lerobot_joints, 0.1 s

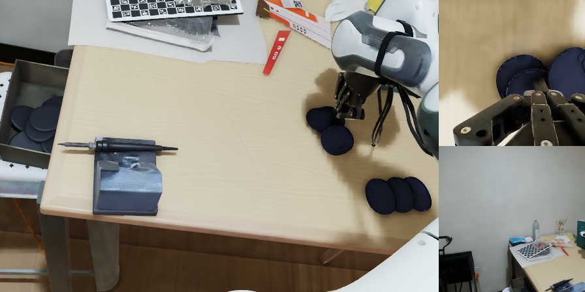R joints -71 61 35 -80 -39 124 -97, 484 -502 26, -9 3 -100, -95 31 9, 0. Camera 39 193 867, 42 -40 -82, -34 -90 26
{"j1.pos": -71.0, "j2.pos": 60.9, "j3.pos": 34.9, "j4.pos": -79.9, "j5.pos": -38.6, "j6.pos": 123.7, "j7.pos": -97.3, "grip.pos": 0}

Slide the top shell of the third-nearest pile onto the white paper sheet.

{"j1.pos": -70.5, "j2.pos": 61.3, "j3.pos": 34.5, "j4.pos": -78.8, "j5.pos": -38.3, "j6.pos": 123.6, "j7.pos": -98.4, "grip.pos": 0}
